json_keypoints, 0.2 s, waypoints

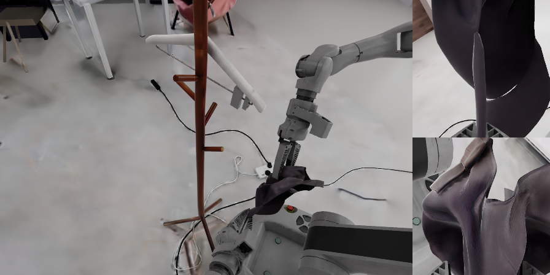R 251 -56 869, -8 61 -78, 44 73 53, 58. L 303 69 755, 1 -93 -37, -91 14 -39, 3. Camera 263 450 1563, 30 -57 -76, -88 -47 1
{"right": {"points": [260.4, -129.4, 963.2, 233.6, -84.0, 848.5, 268.2, -27.1, 889.6]}, "left": {"points": [300.9, 180.3, 799.5, 292.0, 70.7, 750.1, 313.1, 67.3, 759.2]}}

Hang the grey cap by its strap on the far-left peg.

{"right": {"points": [261.4, -136.9, 972.1, 234.2, -92.4, 856.8, 269.6, -34.0, 898.9]}, "left": {"points": [300.6, 180.4, 799.6, 293.1, 70.7, 750.6, 311.4, 67.8, 758.4]}}
